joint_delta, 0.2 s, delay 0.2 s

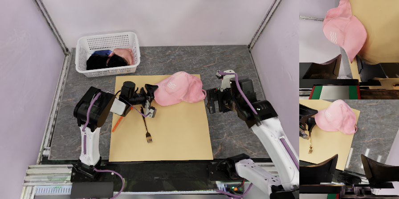R joints 15 57 58 -48 0 0, 251 -234 211, 67 18 -72, 27 -96 0, 81. L joints -24 120 49 44 43 98, 407 23 46, 31 -89 -33, -32 23 -92, 51. Camera -140 38 963, 48 2 -88, -1 -100 -2

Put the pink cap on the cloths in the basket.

R500500500500500500501 L500500500496500500495
